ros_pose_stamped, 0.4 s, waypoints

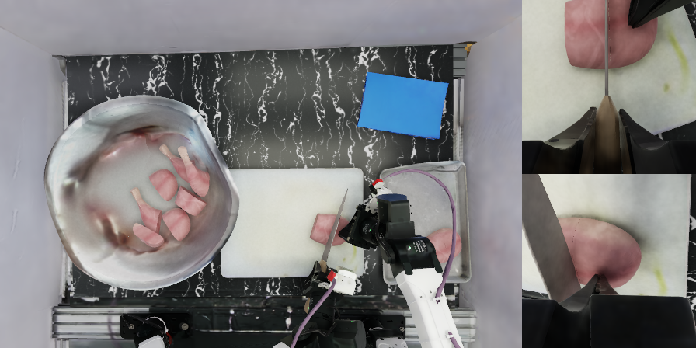R 285 -217 57, 8 30 -95, -30 -90 -31, 0. L 195 -154 72, 72 -23 -65, -32 -95 -1, 20. Camera 455 0 852, -2 1 -100, 0 -100 -1
right_pose: {position: {x: 0.2848, y: -0.2167, z: 0.0565}, orientation: {x: -0.975, y: 0.157, z: -0.016, w: 0.155}}
right_gripper: {position: 0.0000}
left_pose: {position: {x: 0.1954, y: -0.1545, z: 0.0724}, orientation: {x: 0.897, y: -0.149, z: 0.412, w: 0.062}}
left_gripper: {position: 0.0200}

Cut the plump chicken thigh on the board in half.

right_pose: {position: {x: 0.2829, y: -0.2173, z: 0.0484}, orientation: {x: -0.977, y: 0.158, z: -0.015, w: 0.143}}
left_pose: {position: {x: 0.1982, y: -0.1516, z: 0.0777}, orientation: {x: 0.894, y: -0.142, z: 0.421, w: 0.057}}
left_gripper: {position: 0.0000}
